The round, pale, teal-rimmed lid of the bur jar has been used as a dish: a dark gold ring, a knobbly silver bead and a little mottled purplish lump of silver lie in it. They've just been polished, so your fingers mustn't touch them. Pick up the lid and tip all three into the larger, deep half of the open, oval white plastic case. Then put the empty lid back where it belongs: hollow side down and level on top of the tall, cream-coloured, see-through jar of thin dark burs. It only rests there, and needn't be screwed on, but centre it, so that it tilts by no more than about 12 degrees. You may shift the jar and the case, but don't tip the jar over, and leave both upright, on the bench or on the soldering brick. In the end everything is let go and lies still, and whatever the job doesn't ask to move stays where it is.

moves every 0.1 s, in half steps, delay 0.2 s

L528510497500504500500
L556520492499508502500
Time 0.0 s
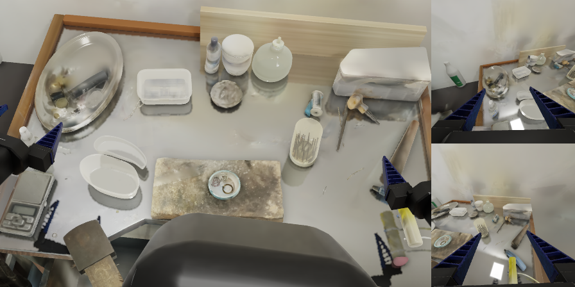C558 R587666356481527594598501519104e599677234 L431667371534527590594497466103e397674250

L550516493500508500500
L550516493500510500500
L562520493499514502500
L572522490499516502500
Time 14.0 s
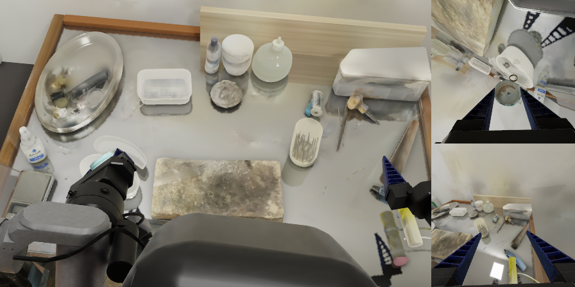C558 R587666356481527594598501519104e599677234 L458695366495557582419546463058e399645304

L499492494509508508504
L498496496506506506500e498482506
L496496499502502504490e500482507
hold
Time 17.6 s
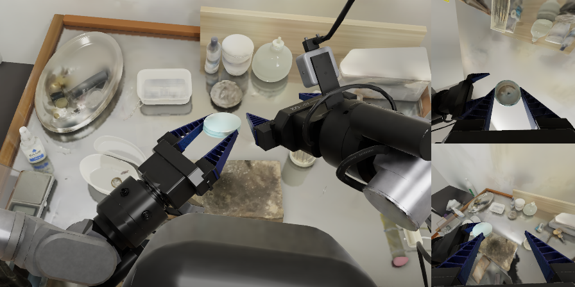C558 R528650366455553572587508549096e596654294 L512662366572486568437529572058e406641311

R491496503494494498500 L539482502516518501504e516508508
R493498503 L522492503509510501500e508508503
R493498500496496499500 L514492504506506499490
R491498499496494499500 L520490499508508498490
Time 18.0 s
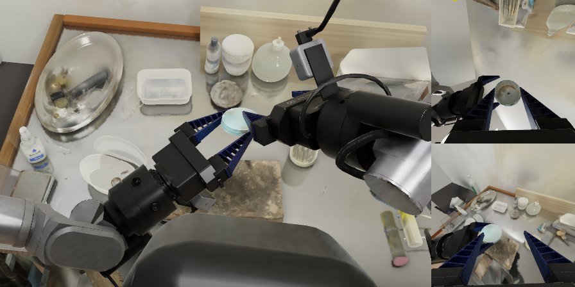C558 R526649367453556568585509551091e597651296 L519659365579480558445522581058e409642313

R493496503e507480504 L522490500508508498504
R493498503497498501500e511480502 L517494499506508499500
R494500501496496499500 L514496500504506501490
R494498501 L510498499
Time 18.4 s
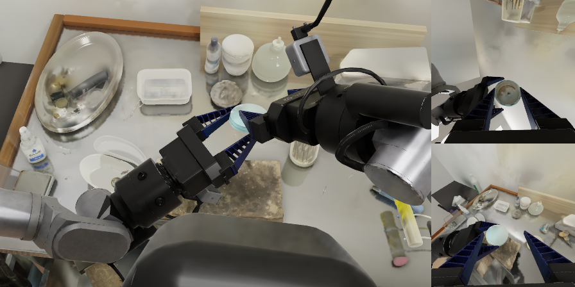C558 R525649367451557566584511553091e597649297 L522657365582476553451519585058e411643314

R493498503 L511496498504504501504
R490498501498498499500 L513496499504506501500
R489496502496496499500 L512496501504506501490
R492496502 L507498500
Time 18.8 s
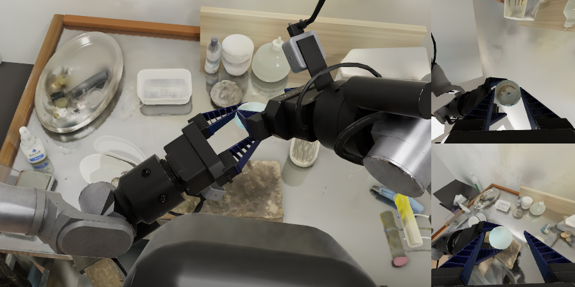C558 R523648367450559564583511555091e597647298 L524656365583475550453516587058e412642315

L504500501502502501504
hold
L502500497500500500490
L502502497
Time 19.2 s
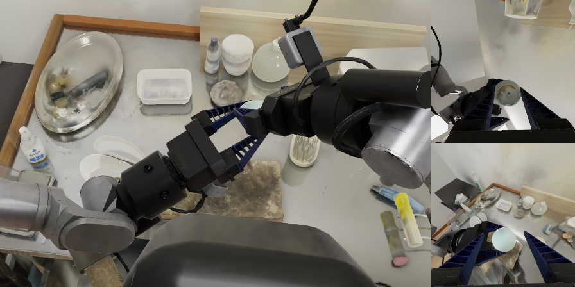C558 R522648367449559562582512555091e596646299 L525655365584474548454515588058e413642315

L501502498500500500504
hold
L500500500500500500490
R499508497500500500494
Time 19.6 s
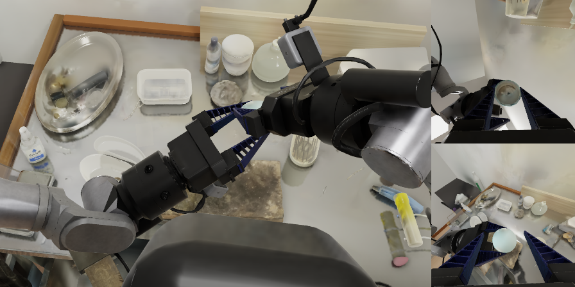C558 R522648367449560562582512556091e596646299 L525656365584474548454515588058e413642315

R499514497500500500494 L500500500500500500504
R499522497501500498490
R499522497501500498493 L500500500500500500490
R501518496
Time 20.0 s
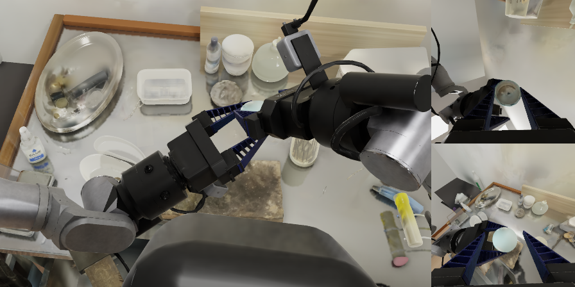C558 R522650367449560562582512556083e596647298 L525656365584474548455515588058e413642315

R502514497 L500500500500500500504
R501512498
R501514498 L500500500500500500490
R501514498
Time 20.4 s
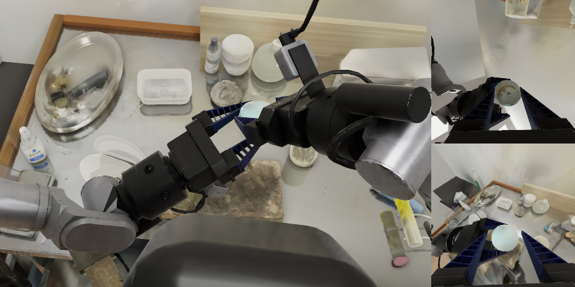C558 R522653366449560562582512556080e597649297 L525656365584474548455515588058e413642315

R501512498 L500500500500500500504
R500506500502500501471
R500504500502500501471 L500500500500500500490
R500502500500502500483
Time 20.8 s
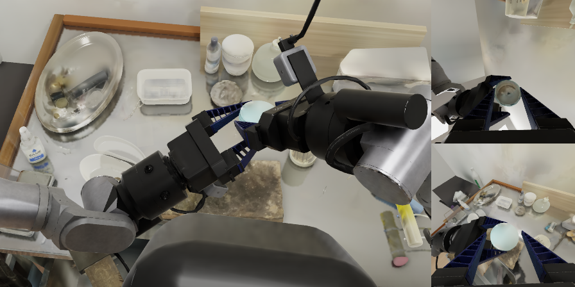C558 R522655366449559562582512556068e597651296 L525656365584474548455515588058e413642315

R500500500500500500491 L500500500500500500504
R500500500500500500491
R501500498500500500491 L500500500500500500490
hold
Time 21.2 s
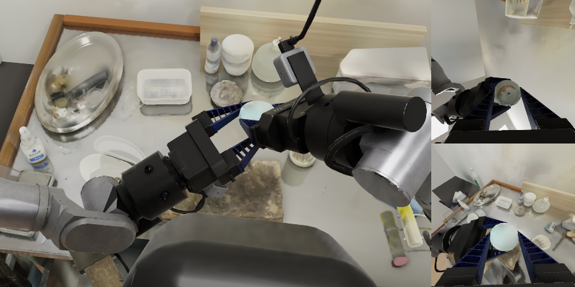C558 R522655366449559563582511556060e597651296 L525656365584474548455515588058e413642315

L500500500500500500504
hold
L500500500500500500490
L500500500500500500524
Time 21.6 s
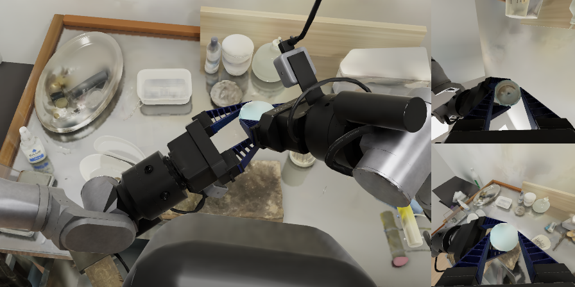C558 R522655366449559563582511556060e597651296 L525656365584474548455515588058e413642315

L500500500500500500524
L500500500500500500516
hold
hold
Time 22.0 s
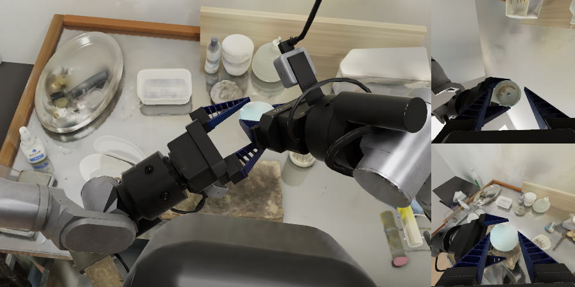C558 R522655366449559562582512556060e597651296 L525656365584474548455515588081e413642315

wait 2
L475502488
L448504473
L439510469
L446508469
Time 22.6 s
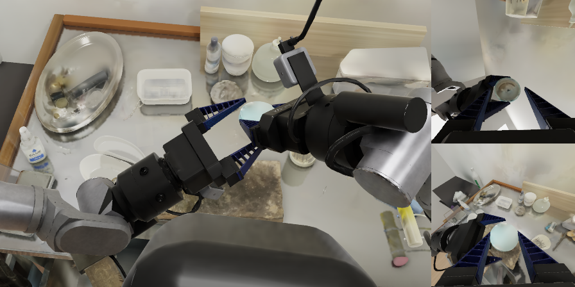C558 R522655366449559562582512556060e597651295 L522655363584474548455514588081e411641314

R517524507503504499490 L456506476
R534548513503508499490 L466504479
R527544506 L478502486
R526540508506508499490 L483502489
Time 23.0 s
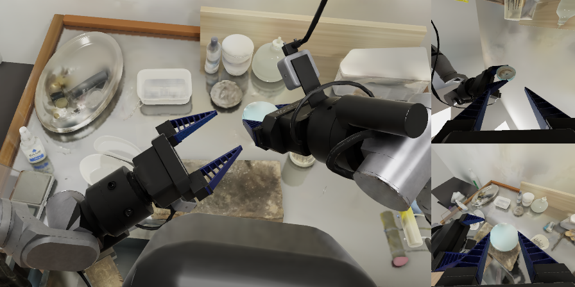C558 R526660367451559565584511553060e598654292 L511657358584474548455514588081e403639309

R533546512509514497490 L482502488
R523544501504508498490 L485504490
R518534502506508499490 L485502490
R522532507508514498490 L483502489
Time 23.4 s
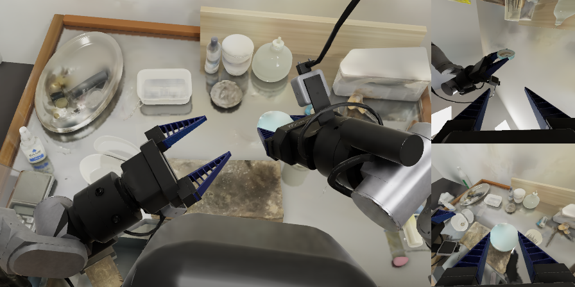C558 R531669369457557570588508548060e601660285 L507657356584474548454515588081e400637307

R510526499503510499490 L487502494
R506520499503510499490 L487502491
R511518505507514497490 L483500489
R503518499504508498490 L487504494
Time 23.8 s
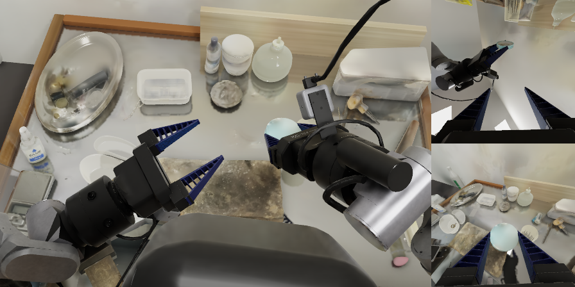C558 R536673371465553577592504539060e601664281 L505657354584474548455514588081e398637306

R501514498504506501490 L495502497
R506512502506510499490
R504516501504508498490
R498508499
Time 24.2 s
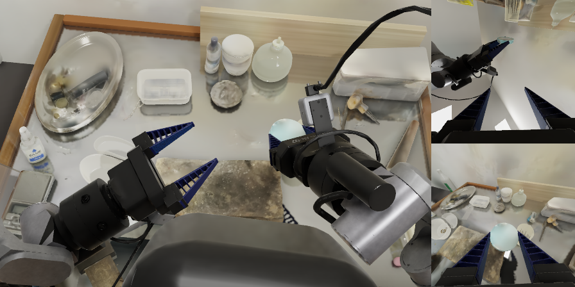C558 R538676372472551582595501531060e600668278 L503658353584474548455515588081e397636305

R499508497502502501490
R502508501503504499490
R503512499503504499490
R503512499502504501490
